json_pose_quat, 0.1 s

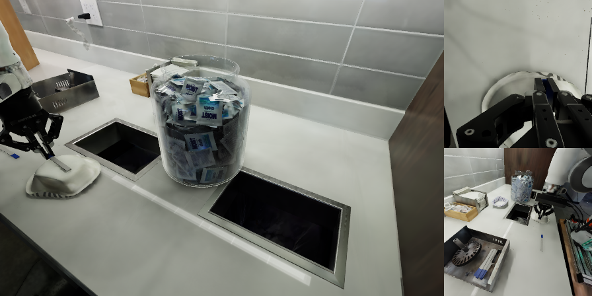R 330 45 44, 0 0 -100, 100 0 0, 9. Camera 224 -541 395, 66 43 -61, 56 -83 3
{"arm": {"position": [0.330, 0.045, 0.044], "rotation": [0.000, 0.705, 0.709, 0.003], "gripper": 0.009}}

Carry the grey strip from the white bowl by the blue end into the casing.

{"arm": {"position": [0.332, 0.051, 0.079], "gripper": 0.000}}
